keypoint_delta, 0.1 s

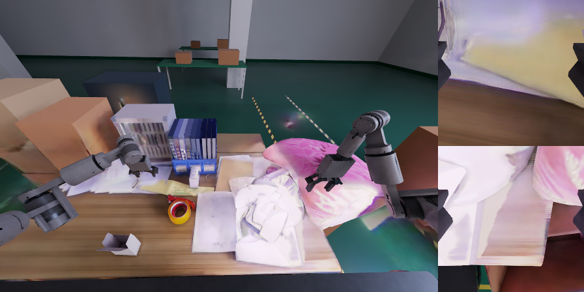R 464 586 400, -1 100 -2, 100 1 4, 74. L -410 694 560, -14 95 28, 98 10 14, 73. Base. Camera 812, 1 64 77, 100 -2 0

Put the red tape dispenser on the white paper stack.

R500500500500500500500500500 L580518439504498507495496508 B500500500
